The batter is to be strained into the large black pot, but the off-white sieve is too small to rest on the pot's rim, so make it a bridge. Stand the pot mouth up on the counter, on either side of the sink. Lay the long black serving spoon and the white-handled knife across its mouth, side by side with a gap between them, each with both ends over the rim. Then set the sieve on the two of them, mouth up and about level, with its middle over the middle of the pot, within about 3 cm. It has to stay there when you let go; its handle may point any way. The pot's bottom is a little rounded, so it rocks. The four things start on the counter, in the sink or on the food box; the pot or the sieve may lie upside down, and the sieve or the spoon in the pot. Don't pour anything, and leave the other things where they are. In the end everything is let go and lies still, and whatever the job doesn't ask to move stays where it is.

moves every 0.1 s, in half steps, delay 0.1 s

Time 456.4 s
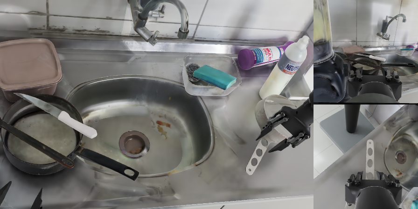C552 R606689371465593494421474555045e671564311 L472677327520526594598488482062e472625175

R373464474513486531490 L503502503513498438500
R376466474513486531490 L506502503512498434500
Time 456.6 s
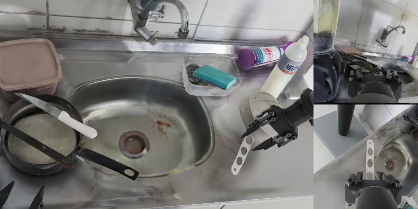C552 R593685370455589497422462550045e672566309 L473675327525516596593468481062e472628176

R376468471512486530490 L508500509506498434500
R378468473513486529490 L515498513500498434500
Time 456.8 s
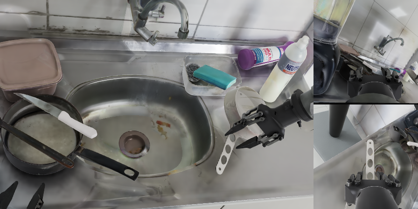C552 R581681367445584499425451544045e673567309 L474675328527506596583447480062e473631178

R376468471513486529490e494524520 L521490519497500433500
R376470469511484529490e488524528 L525488523493502432500
